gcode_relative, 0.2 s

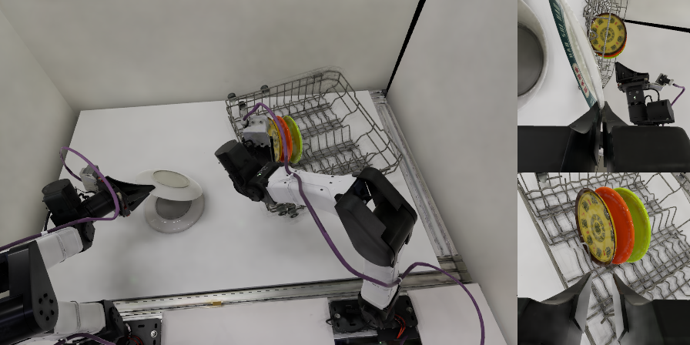R 406 -90 153, 88 -32 -34, -26 -94 22, 26. L 324 229 156, 69 -68 -24, 21 -12 97, 3. Camera -118 -34 846, 56 -3 -83, -8 -100 -2

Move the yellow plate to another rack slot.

T1 G91 G1 X2.8 Y-3.8 Z-5.6 A0.3 B0.3 C-0.9 S25.6
T2 G91 G1 X-1.5 Y3.4 Z-4.8 A-0.7 B-0.8 C0.5 S0.0
